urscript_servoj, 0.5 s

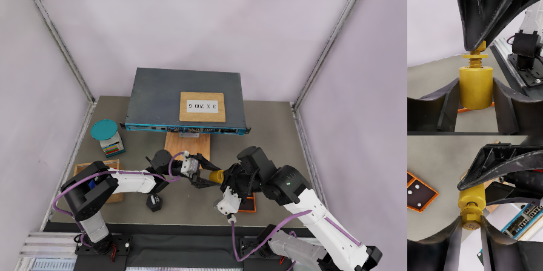R joints 43 55 70 -70 -13 -103, 176 -140 268, 24 54 -80, 42 69 59, 26. L joints -48 101 45 67 52 1, 197 -110 224, -18 -97 13, -97 16 -17, 46. Camera -140 -46 964, 57 -1 -82, 2 -100 3
servoj([0.7444, 0.9656, 1.2201, -1.2223, -0.2251, -1.8050]) # right
rq_move(178) # right
servoj([-0.8458, 1.7645, 0.7915, 1.1716, 0.9078, 0.0166]) # left
rq_move(122) # left

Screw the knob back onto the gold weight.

servoj([0.7601, 0.9585, 1.1973, -1.1963, -0.2178, -1.7922]) # right
rq_move(255) # right
rq_move(255) # left
